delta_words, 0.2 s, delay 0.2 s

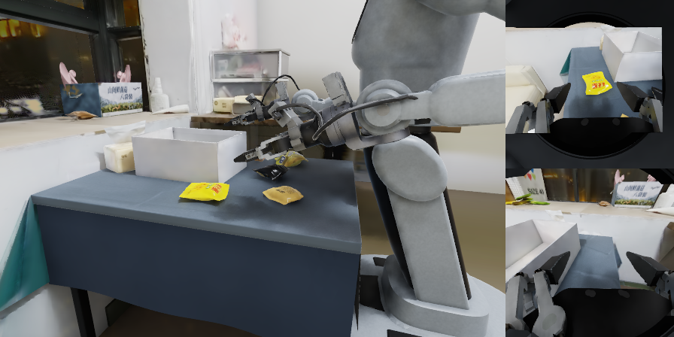R -95 139 1082, -95 26 15, 15 -3 99, 98. L -17 150 612, -85 38 38, 41 0 91, 87. Camera 272, 0 28 96, 100 0 0

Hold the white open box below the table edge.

L left 50 up 25 away 44 tipnear 4 ccw 1 tipright 9 close 1
